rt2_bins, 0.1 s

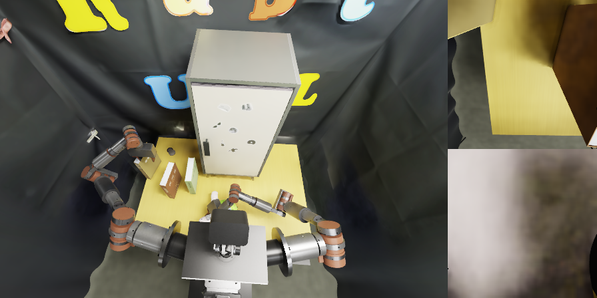R 143 103 123, -27 49 -83, 89 46 -2, 55. L 432 498 353, -2 2 -100, 1 -100 -2, 72. Camera -87 17 1396, 51 2 -86, 6 -100 2

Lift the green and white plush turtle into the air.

0 126 129 129 129 129 129 97 128 128 128 128 128 128 0
